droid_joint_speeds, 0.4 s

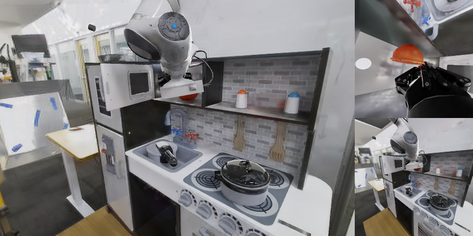R joints 5 24 -16 -106 94 134 -127, 758 -8 335, 68 56 -48, -69 72 -13, 6. Camera 196 -467 405, 75 60 -27, 62 -78 -2

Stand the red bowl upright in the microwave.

[0.01, 0.01, -0.02, 0.01, 0.00, -0.01, 0.00, 1.00]
